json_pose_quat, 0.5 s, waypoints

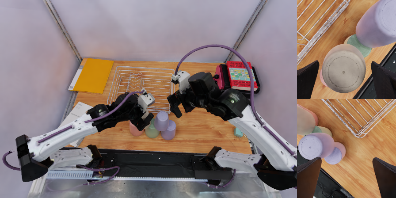R 209 -113 292, 52 47 -71, 68 -74 0, 85. L 184 50 207, 43 -61 -67, -81 -58 1, 85. Camera -115 11 862, 52 2 -86, 2 -100 -1
{"right": {"position": [0.209, -0.113, 0.292], "rotation": [0.137, -0.862, -0.335, -0.354], "gripper": 0.085}, "left": {"position": [0.184, 0.050, 0.207], "rotation": [0.189, 0.812, -0.416, 0.362], "gripper": 0.085}}

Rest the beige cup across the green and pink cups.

{"left": {"position": [0.169, 0.072, 0.252], "rotation": [0.188, 0.814, -0.417, 0.358]}}
